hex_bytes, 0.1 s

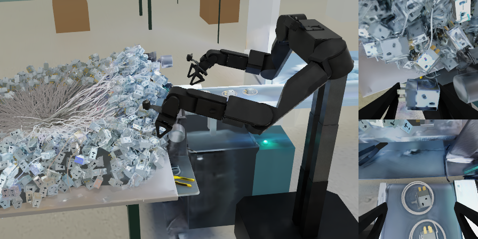R 62 960 2210, -66 75 -7, -12 -1 99, 99. L -70 872 1502, -33 94 11, 19 -5 98, 51. Camera 1031, 0 48 88, 100 0 0

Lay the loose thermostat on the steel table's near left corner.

8008008008008008000087C278082880C8027F3B44
